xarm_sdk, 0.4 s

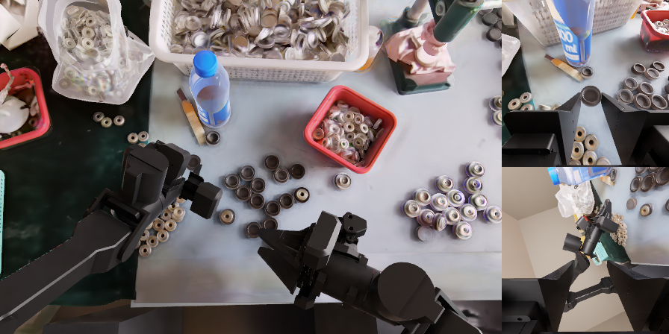R 190 -28 206, 43 88 -20, -39 -2 -92, 50. L 356 107 55, 64 -36 -68, -49 -87 0, 27. Camera 149 -3 741, 28 -1 -96, -2 -100 0
right.set_servo_cartesian([189.8, -28.0, 206.1, -102.2, 19.7, -30.2])
right.set_gripper_position(497)
left.set_servo_cartesian([356.3, 106.6, 55.2, -179.7, -47.1, -29.8])
left.set_gripper_position(263)

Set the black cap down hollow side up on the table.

right.set_servo_cartesian([189.8, -28.0, 205.9, -102.2, 19.7, -30.2])
right.set_gripper_position(493)
left.set_servo_cartesian([356.7, 106.4, 19.0, -179.2, -47.1, -30.1])
left.set_gripper_position(198)
